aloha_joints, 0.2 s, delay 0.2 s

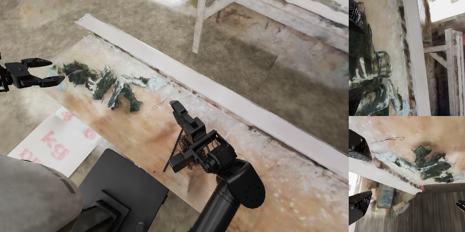R joints -12 -33 -5 -87 37 -69 42, 458 -158 194, 41 84 -35, 17 31 94, 55. L joints 20 10 30 -155 -14 73 -54, 377 349 191, 80 -18 -57, -25 -97 -4, 92. Camera 247 -292 755, 31 19 -93, 50 -87 -1
[0.346, 0.177, 0.517, -2.702, -0.242, 1.279, -0.944, 1.00, -0.203, -0.580, -0.086, -1.516, 0.646, -1.199, 0.741, 0.60]

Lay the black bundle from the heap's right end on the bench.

[0.349, 0.224, 0.489, -2.687, -0.241, 1.266, -0.955, 1.00, -0.225, -0.575, -0.078, -1.505, 0.657, -1.211, 0.733, 0.60]
